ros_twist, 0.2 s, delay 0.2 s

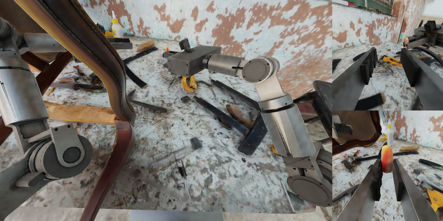R 668 69 212, 71 60 -35, 62 -78 -8, 14. L 686 221 237, 36 -92 -15, -92 -38 13, 35. Camera 243 122 482, 53 -10 -84, -5 -100 8

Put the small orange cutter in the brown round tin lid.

right_twist: {linear: {x: 0.011, y: 0.140, z: 0.107}, angular: {x: 0.40, y: -0.59, z: 0.24}}
right_gripper: {position: 0.009}
left_twist: {linear: {x: -0.012, y: -0.059, z: 0.074}, angular: {x: -0.18, y: -0.21, z: -0.25}}
left_gripper: {position: 0.033}
